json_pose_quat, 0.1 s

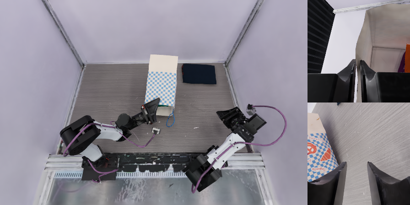R 213 -368 173, 88 8 -47, -31 -66 -68, 35. L 236 -24 287, 35 -88 31, 40 -16 -90, 8. Camera -165 -12 972, 50 1 -87, 0 -100 -2
{"right": {"position": [0.213, -0.368, 0.173], "rotation": [0.239, -0.791, 0.332, -0.455], "gripper": 0.035}, "left": {"position": [0.236, -0.024, 0.287], "rotation": [0.275, -0.016, 0.587, -0.761], "gripper": 0.008}}

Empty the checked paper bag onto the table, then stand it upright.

{"right": {"position": [0.213, -0.368, 0.174]}, "left": {"position": [0.240, -0.006, 0.263], "rotation": [0.336, -0.033, 0.603, -0.723], "gripper": 0.000}}
